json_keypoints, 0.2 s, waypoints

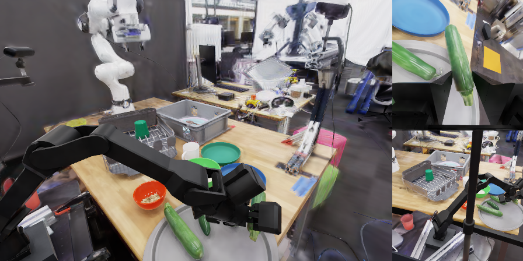R 463 -376 71, 66 -17 -73, 19 -91 38, 35. Camera 124 -537 511, 62 65 -44, 70 -71 -6
{"arm": {"points": [383.9, -355.1, 159.2, 457.6, -351.1, 60.7, 467.8, -400.8, 81.6]}}

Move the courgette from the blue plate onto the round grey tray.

{"arm": {"points": [323.2, -369.7, 150.4, 401.0, -376.5, 56.6, 402.6, -418.1, 71.4]}}
